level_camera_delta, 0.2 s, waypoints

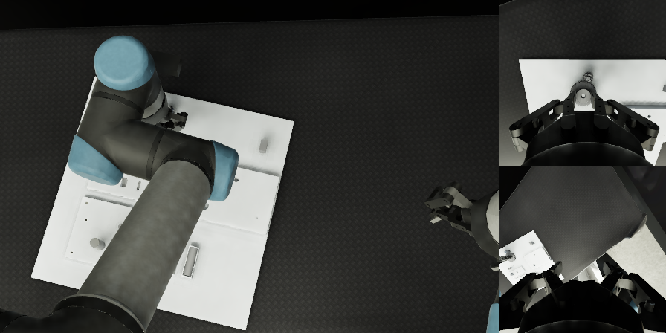R 274 781 98, -2 100 -1, 77 1 -64, 85. L -170 1060 335, 0 100 1, 97 0 -23, 31. Camera 1099, 0 97 24, 100 0 0

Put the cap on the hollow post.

L500500500500500500513
